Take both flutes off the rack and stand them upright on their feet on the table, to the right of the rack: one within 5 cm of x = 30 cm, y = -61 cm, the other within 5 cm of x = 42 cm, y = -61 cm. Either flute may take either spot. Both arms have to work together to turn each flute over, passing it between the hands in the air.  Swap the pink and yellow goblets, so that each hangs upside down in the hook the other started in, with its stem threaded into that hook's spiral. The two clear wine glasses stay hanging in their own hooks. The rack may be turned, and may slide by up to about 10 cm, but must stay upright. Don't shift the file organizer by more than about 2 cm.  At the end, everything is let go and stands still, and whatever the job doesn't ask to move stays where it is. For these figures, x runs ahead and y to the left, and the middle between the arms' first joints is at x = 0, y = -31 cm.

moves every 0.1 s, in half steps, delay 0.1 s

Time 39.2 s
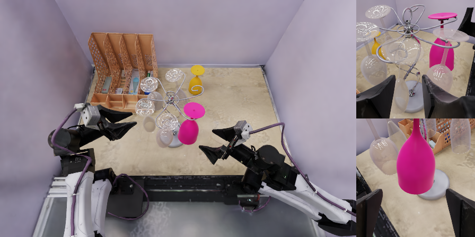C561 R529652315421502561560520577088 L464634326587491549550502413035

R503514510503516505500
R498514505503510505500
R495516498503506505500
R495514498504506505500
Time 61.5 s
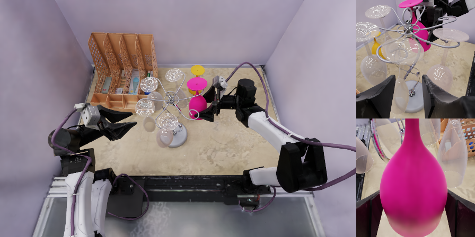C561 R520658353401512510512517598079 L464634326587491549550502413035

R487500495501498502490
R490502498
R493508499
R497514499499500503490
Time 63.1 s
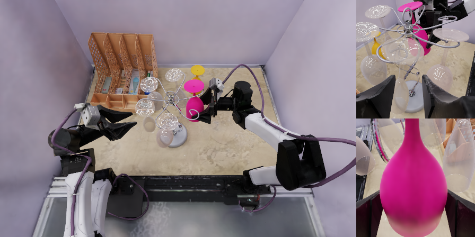C561 R518660352401510508510518598079 L464634326587491549550502413035

R500500500500500500510
R500500500500500500509
hold
hold
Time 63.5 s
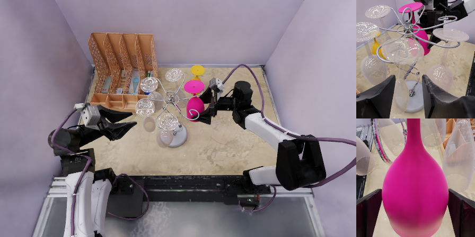C561 R518660352401510508510517598088 L464634326587491549550502413035

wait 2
R516500497
R531498496500502500500
R545496492499504498500
R554492488
R557486484504504500500
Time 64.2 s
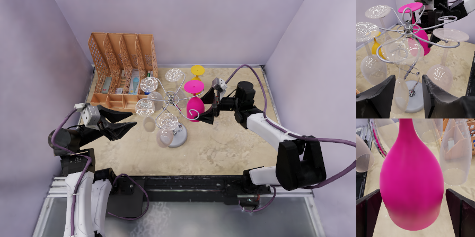C561 R522661353401510510512520597088 L464634326587491549550502413035

R557488480
R566500495503506501500
R575508509502508504500
R564508509502508504500
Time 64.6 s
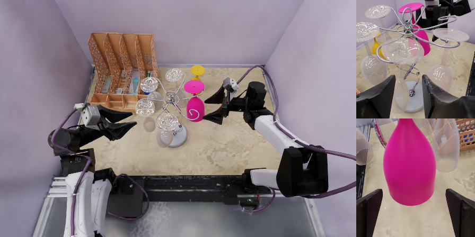C561 R532659353402510516517518597088 L464634326587491549550502413035

R556516524504508503500
R546526536504506503500
R552534553504510503500
R542524546505508502500
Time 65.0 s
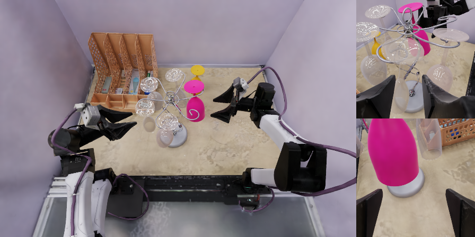C561 R541662358403509522524520595088 L464634326587491549550502413035

R532520553512506501500
R520518561515504499500
R522524578515506499500
R521512567515508499500
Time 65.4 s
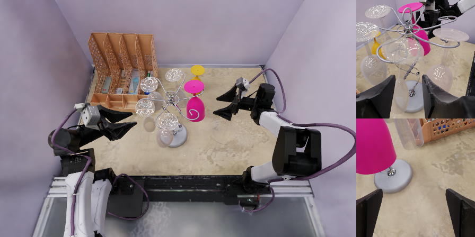C561 R546670365404508526528521594088 L464634326587491549550502413035

R517504576519508498500
R509504584521510497500
R507516599520510495500
R506516582516510497500
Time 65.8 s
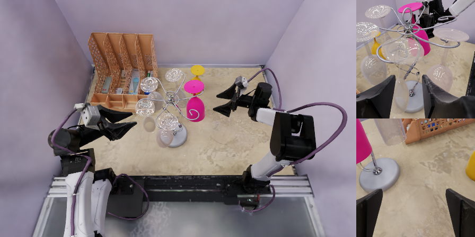C561 R547675374405507529530518594088 L464634326587491549550502413035

R499516580516510497500
R490514582519508498500
R486520595521508497500
R489514579516508497500
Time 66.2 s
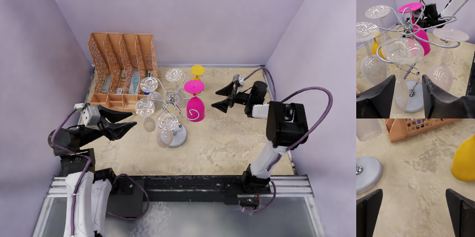C561 R547682384405507532533515593088 L464634326587491549550502413035

R489516579517510499500
R488514581518510500500
R485524594521510501500
R488520577515510499500
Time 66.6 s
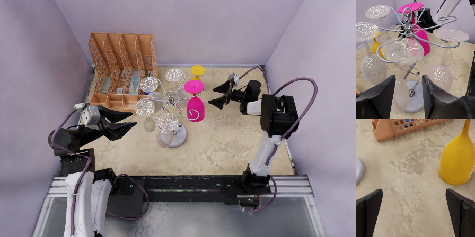C561 R546689393406506534534511593088 L464634326587491549550502413035

R491516573516510501500
R496506571517510503500
R498506574519510502500
R497512563515510504500
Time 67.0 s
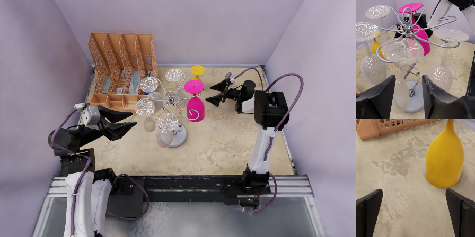C561 R544695402407504536537508593088 L464634326587491549550502413035

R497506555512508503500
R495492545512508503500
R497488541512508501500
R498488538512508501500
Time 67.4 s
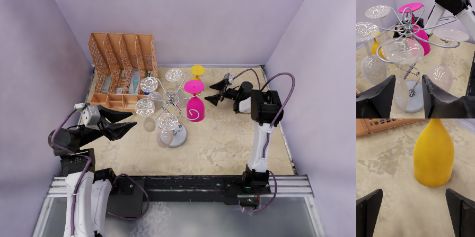C561 R544700407408502538538507592088 L464634326587491549550502413035

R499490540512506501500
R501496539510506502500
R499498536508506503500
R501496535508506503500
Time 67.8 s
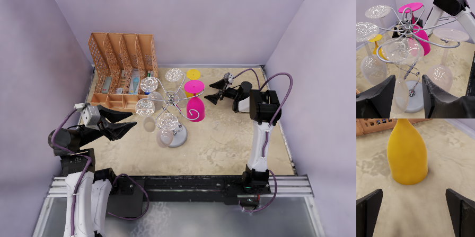C561 R545701410408500539539505592088 L464634326587491549550502413035

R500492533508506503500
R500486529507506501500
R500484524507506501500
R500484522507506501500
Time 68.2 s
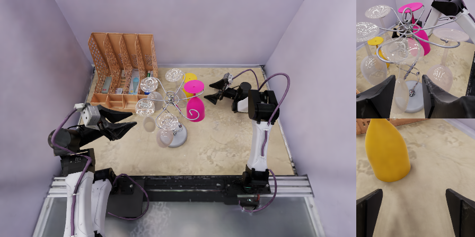C561 R545702411408499539539505592088 L464634326587491549550502413035

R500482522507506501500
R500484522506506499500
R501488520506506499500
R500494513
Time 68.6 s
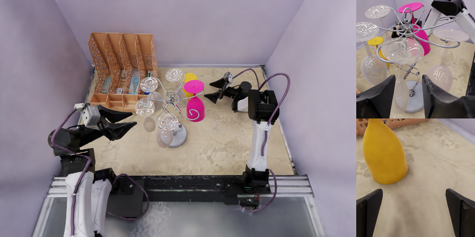C561 R545701413409498541540503591088 L464634326587491549550502413035

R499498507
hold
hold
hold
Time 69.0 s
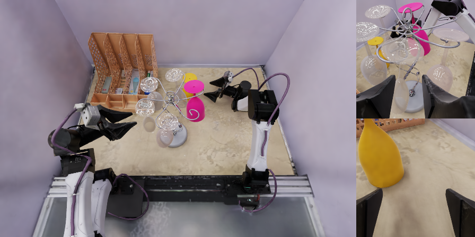C561 R545700414409498542542502591088 L464634326587491549550502413035

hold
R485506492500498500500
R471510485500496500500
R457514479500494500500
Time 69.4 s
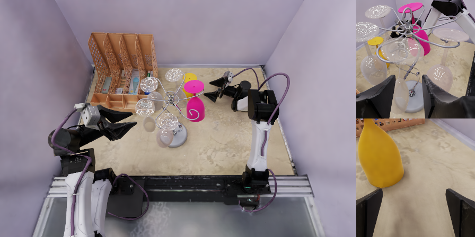C561 R544700414409498542542502591088 L464634326587491549550502413035

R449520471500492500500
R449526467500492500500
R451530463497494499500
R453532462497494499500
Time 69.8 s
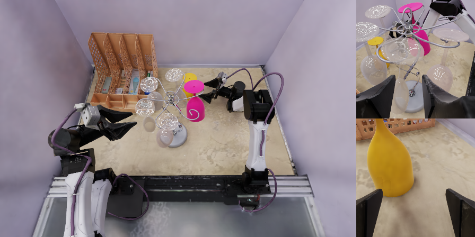C561 R535701412407497537537501593088 L464634326587491549550502413035

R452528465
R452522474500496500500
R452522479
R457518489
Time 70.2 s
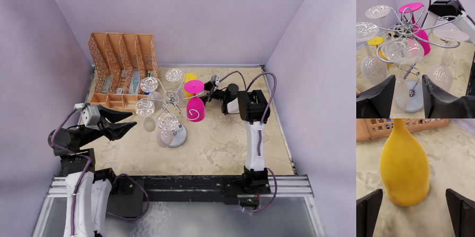C561 R527703408406498534534502594088 L464634326587491549550502413035

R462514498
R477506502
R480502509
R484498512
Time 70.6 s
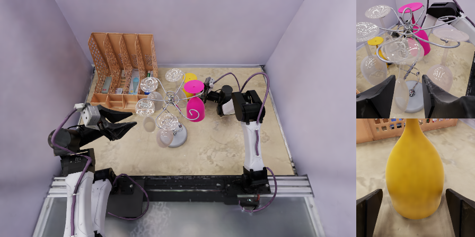C561 R520706407406498533533502594088 L464634326587491549550502413035

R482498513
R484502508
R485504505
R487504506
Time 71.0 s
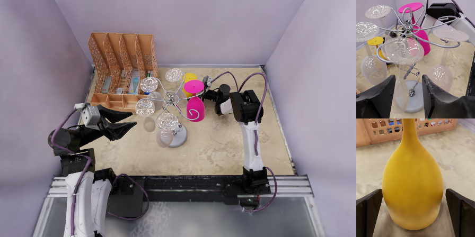C561 R517705409406498534534501594088 L464634326587491549550502413035

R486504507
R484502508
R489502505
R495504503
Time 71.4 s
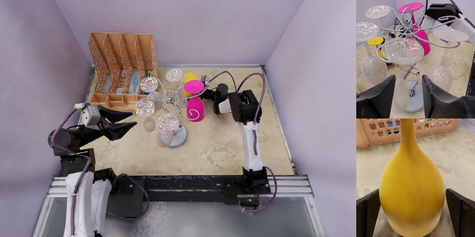C561 R515705410406498534534502594088 L464634326587491549550502413035

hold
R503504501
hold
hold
